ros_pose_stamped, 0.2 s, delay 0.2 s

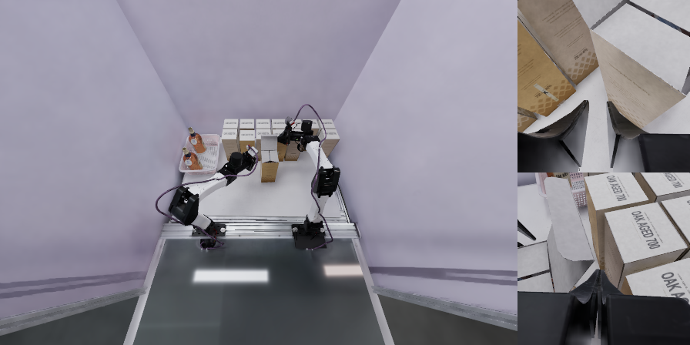R 492 -109 291, 28 94 -18, 96 -29 -3, 0. L 382 30 213, 72 -63 -29, -68 -73 -10, 22. Camera -165 11 956, 53 -1 -85, 0 -100 1
right_pose: {position: {x: 0.4916, y: -0.1094, z: 0.2914}, orientation: {x: -0.623, y: -0.449, z: -0.508, w: 0.390}}
right_gripper: {position: 0.0000}
left_pose: {position: {x: 0.3818, y: 0.0299, z: 0.2135}, orientation: {x: 0.735, y: -0.323, z: 0.568, w: 0.181}}
left_gripper: {position: 0.0215}

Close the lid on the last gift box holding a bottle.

right_pose: {position: {x: 0.4498, y: -0.0989, z: 0.3254}, orientation: {x: -0.628, y: -0.441, z: -0.518, w: 0.378}}
left_pose: {position: {x: 0.3775, y: 0.0314, z: 0.1752}, orientation: {x: 0.633, y: -0.461, z: 0.592, w: 0.192}}
left_gripper: {position: 0.0449}
